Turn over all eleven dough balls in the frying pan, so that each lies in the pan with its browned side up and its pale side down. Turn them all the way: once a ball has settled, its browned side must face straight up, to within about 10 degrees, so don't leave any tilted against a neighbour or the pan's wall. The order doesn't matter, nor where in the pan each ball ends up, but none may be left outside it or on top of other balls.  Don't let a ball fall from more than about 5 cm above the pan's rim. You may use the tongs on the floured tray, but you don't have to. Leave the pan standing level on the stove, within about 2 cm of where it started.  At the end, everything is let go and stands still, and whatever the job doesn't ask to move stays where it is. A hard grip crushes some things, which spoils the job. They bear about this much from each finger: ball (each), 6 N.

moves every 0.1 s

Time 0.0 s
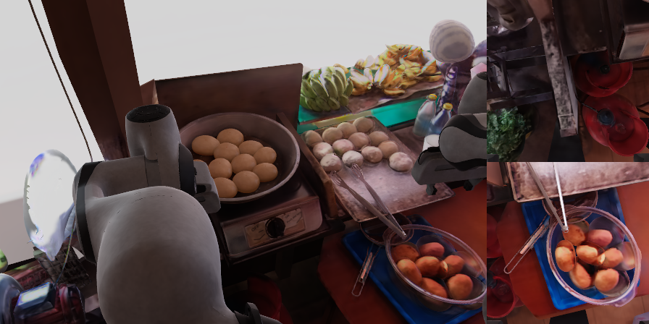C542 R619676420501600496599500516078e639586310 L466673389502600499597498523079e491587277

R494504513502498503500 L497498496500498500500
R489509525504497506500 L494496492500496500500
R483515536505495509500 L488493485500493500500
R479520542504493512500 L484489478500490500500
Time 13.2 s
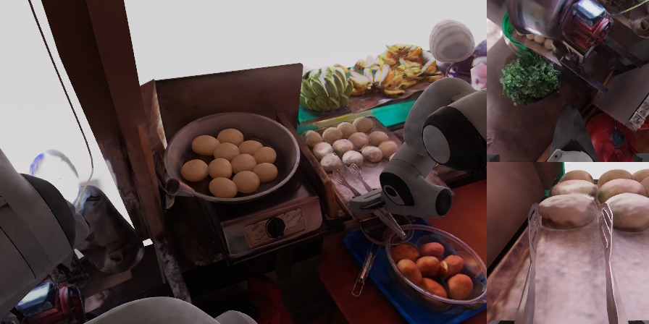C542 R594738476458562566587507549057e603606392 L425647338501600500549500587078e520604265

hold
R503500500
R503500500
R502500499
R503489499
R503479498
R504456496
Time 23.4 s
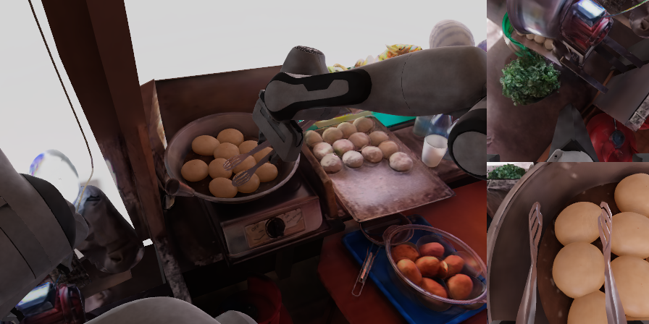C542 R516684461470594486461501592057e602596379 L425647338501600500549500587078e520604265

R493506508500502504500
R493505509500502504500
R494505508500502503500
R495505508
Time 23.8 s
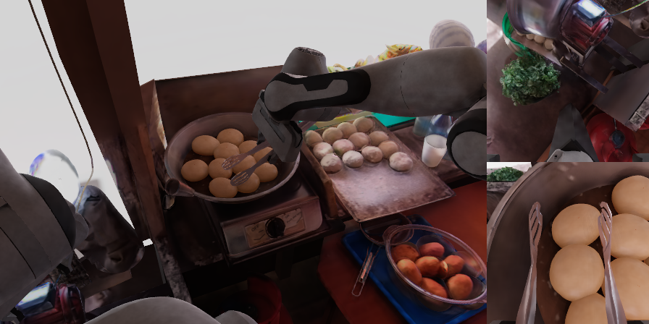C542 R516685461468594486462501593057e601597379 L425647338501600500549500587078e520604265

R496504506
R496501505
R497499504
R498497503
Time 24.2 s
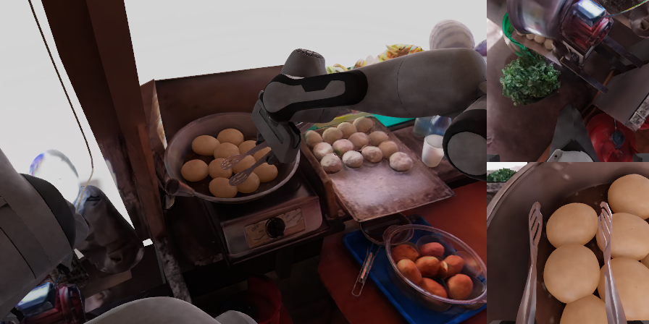C542 R515686463467593487463500593057e601598380 L425647338501600500549500587078e520604265

R499498501
hold
hold
hold
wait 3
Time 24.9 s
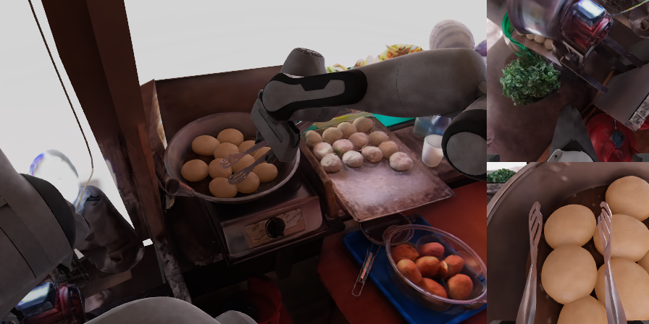C542 R514685463467593487463500593057e600598380 L425647338501600500549500587078e520604265

hold
hold
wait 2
R496508499
R493517499
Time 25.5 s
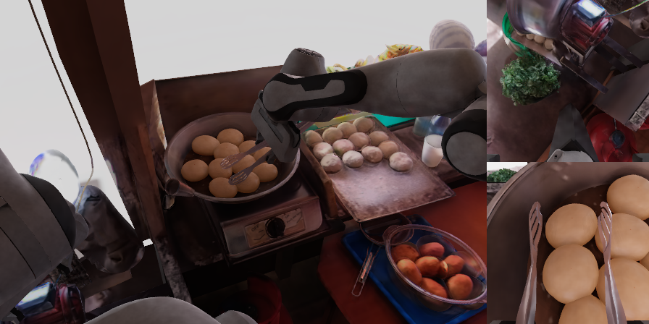C542 R515686463467593486463501593057e600598380 L425647338501600500549500587078e520604265

R493517499
R491521499
R490520501
R490518501
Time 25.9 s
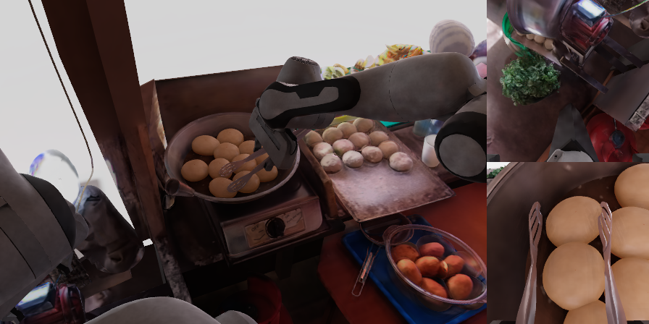C542 R513692462468594485463502593057e598600382 L425647338501600500549500587078e520604265

R490515501
R492511501
R492508501
R492508501
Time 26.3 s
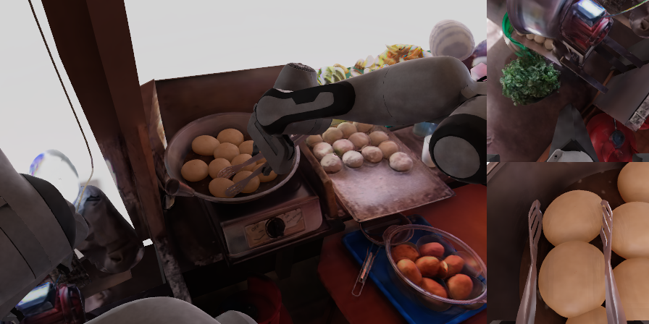C542 R512695461469594485463502593057e597601382 L425647338501600500549500587078e520604265

R492509501
R492510501
R492509501
R492507501
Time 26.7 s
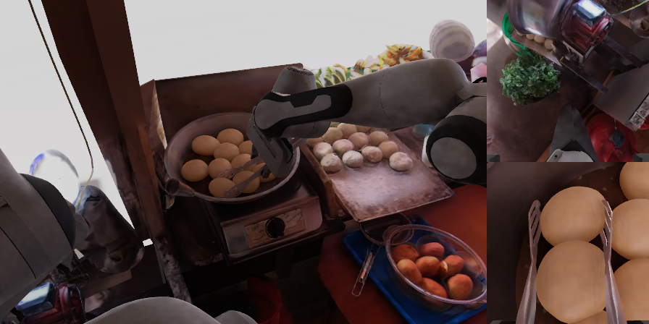C542 R512697461469594485463502593057e596602383 L425647338501600500549500587078e520604265

R493505501
R494503501
R494501501
R494501502
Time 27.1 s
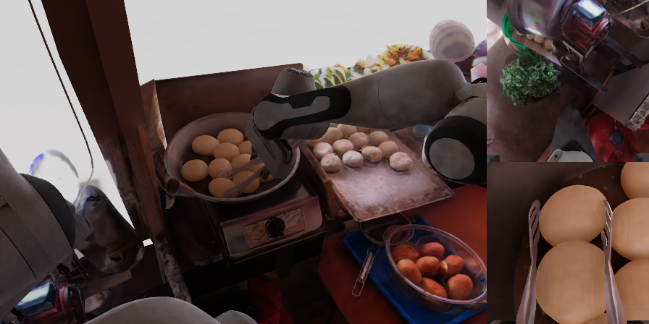C542 R511698461469594485463502593057e596602383 L425647338501600500549500587078e520604265

R495501502502500501495
R496501501502500501495
R497501501501500500495
R499501501500500500495
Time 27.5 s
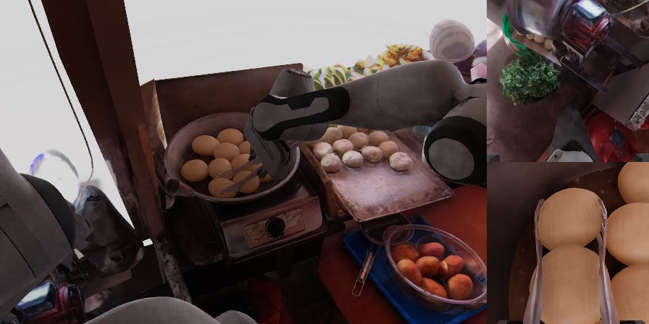C542 R510698461468594487463500593050e596603383 L425647338501600500549500587078e520604265

R500500501500500500495
R500500500500500500495
R500500500500500500495
R501500500500500500495
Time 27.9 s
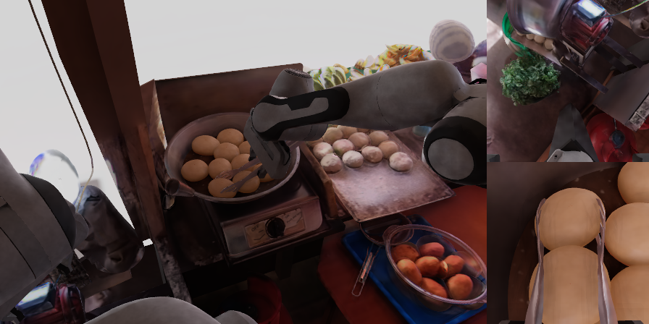C542 R510698461468594487463500593048e595603383 L425647338501600500549500587078e520604265

R501500500500500500509
hold
hold
hold
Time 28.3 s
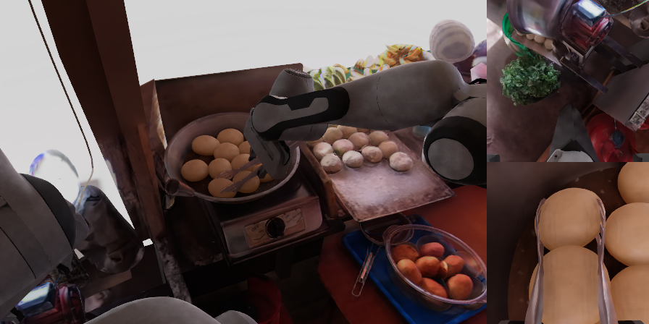C542 R510698461468594487463500593048e595603383 L425647338501600500549500587078e520604265

R499482500502500494500
R497465499504500489500
R494444498507500482500
R493428495509500477500
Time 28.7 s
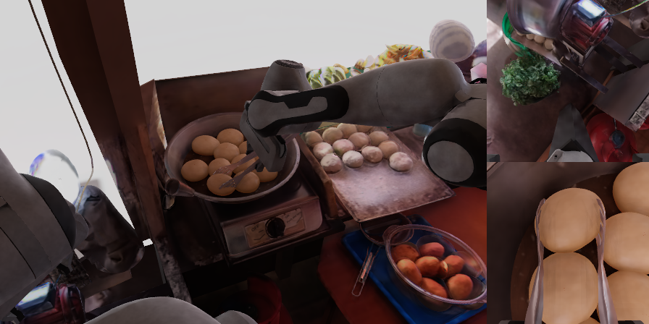C542 R508691462476597490461500592048e594602382 L425647338501600500549500587078e520604265

R492427496510497475500
R492433498511494475500
R493454504511490477500
R492473509511487479500
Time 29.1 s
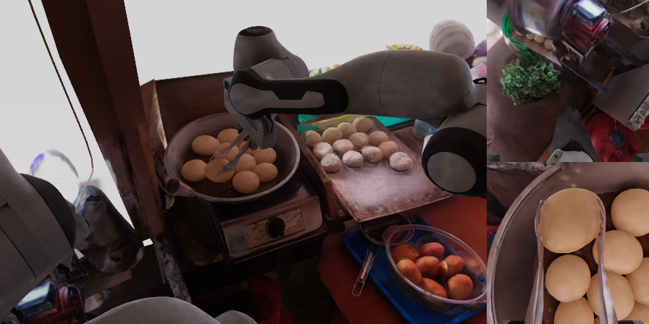C542 R504672459495600497453500588048e592602378 L425647338501600500549500587078e520604265

R490487513512485480500
R488494514512482481500
R487494513513481481500
R488491510514480482500
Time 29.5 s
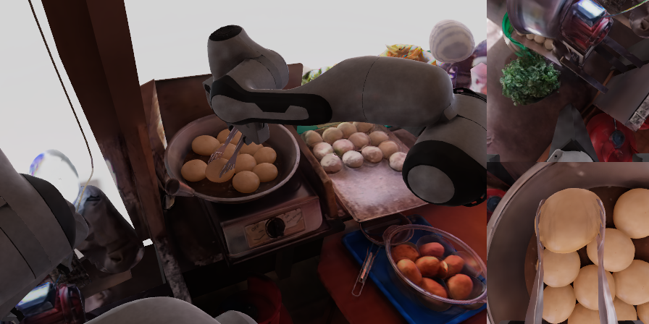C542 R499669461511599510436500577048e585607378 L425647338501600500549500587078e520604265

R488488507515480483500
R490486505515481483500
R491485502516481484500
R492485501517481485500
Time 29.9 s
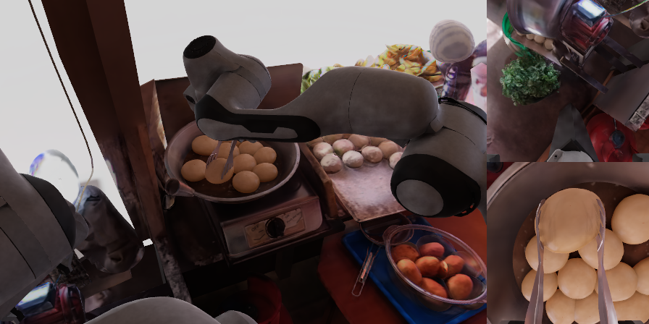C542 R494668461519595525422499563048e580611376 L425647338501600500549500587078e520604265

R493485500518481486500
R494487499519480488500
R497489496519480489500
R500490493519480490500
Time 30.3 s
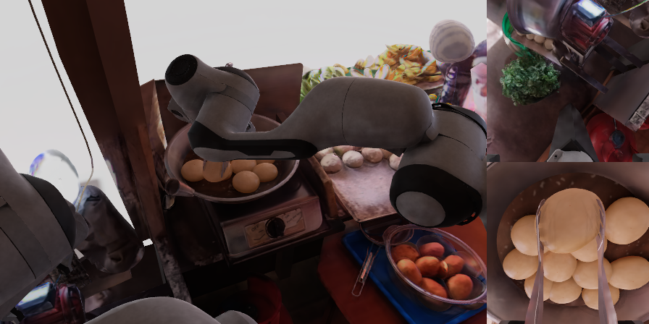C542 R488666460521587544411499545048e578610372 L425647338501600500549500587078e520604265

R505489490519480491500
R508487487519480492500
R512487485519480493500
R514488484519480494500
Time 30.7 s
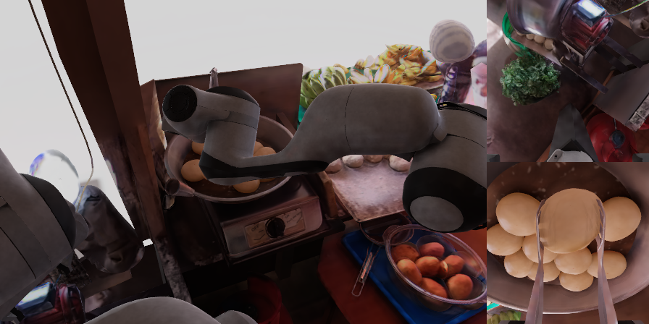C542 R484665458514574566402500521048e580605366 L425647338501600500549500587078e520604265

R516490482519480496500
R517492481519481497500
R519494480518481499500
R520494480518481500500
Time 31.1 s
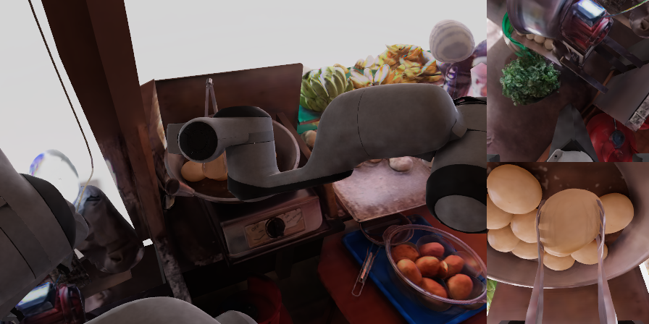C542 R483664454502561579400501502048e584600362 L425647338501600500549500587078e520604265

R521498479519482502500
R522502478520483503500
R522515477520488504500
R521526476520493504500
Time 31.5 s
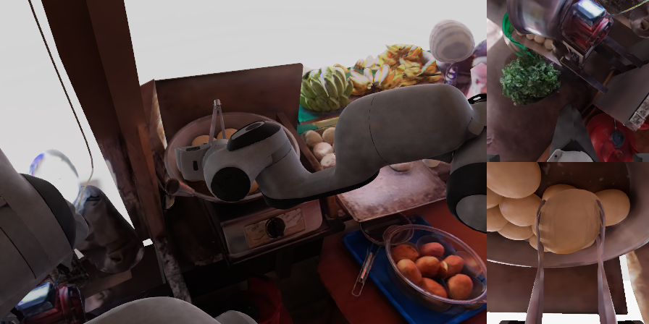C542 R486668449484541590402501482048e588596358 L425647338501600500549500587078e520604265

R517525480516496504500
R514527481518498505500e496501492
R511528484521500505500e488507492
R509523488519500505500
